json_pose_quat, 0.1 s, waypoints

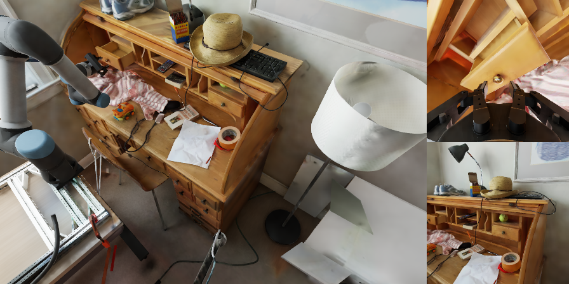R 557 325 199, 86 36 -36, 1 -71 -70, 43. Camera -41 -915 1024, 49 36 -79, 59 -80 0
{"arm": {"position": [0.557, 0.325, 0.199], "rotation": [0.332, -0.802, 0.184, -0.460], "gripper": 0.043}}

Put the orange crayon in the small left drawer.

{"arm": {"position": [0.524, 0.248, 0.214], "rotation": [0.314, -0.837, 0.083, -0.440], "gripper": 0.023}}
